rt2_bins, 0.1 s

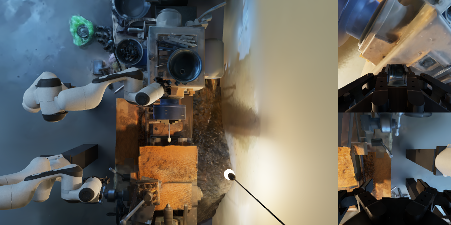R 321 -253 309, -5 1 -100, -100 1 5, 85. L 722 305 328, 38 31 -87, -63 78 0, 24. Camera 689 141 1981, 3 0 -100, 100 1 3

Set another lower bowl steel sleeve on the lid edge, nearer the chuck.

0 128 128 128 128 128 128 0 128 128 128 128 128 128 255
